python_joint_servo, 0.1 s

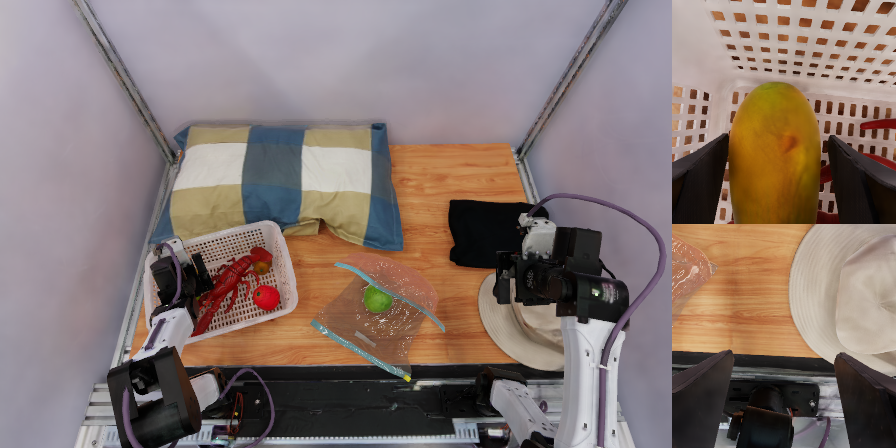R joints -12 57 73 -76 -8 -13, 188 -331 237, 52 2 -86, 5 -100 0, 74. L joints 20 72 24 8 -2 -2, 290 419 43, 71 29 -65, 39 -92 1, 68. Camera -87 32 985, 50 0 -87, -1 -100 -1
right.servo_j([-0.207, 0.992, 1.271, -1.320, -0.138, -0.220])
right.gripper.move(0.074)
left.servo_j([0.355, 1.258, 0.420, 0.141, -0.027, -0.027])
left.gripper.move(0.068)

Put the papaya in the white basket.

right.gripper.move(0.075)
left.servo_j([0.355, 1.251, 0.423, 0.130, -0.031, -0.028])
